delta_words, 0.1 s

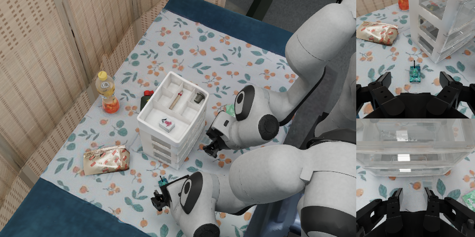R 108 1236 614, -42 86 28, 50 -4 86, 39. L -31 1222 447, -30 71 64, 91 0 42, 85. Camera 1327, 0 87 50, 100 0 0

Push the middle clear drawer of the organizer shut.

R right 18 up 36 away 2 tipnear 2 ccw 1 tipright 3 open 41 L right 0 close 1
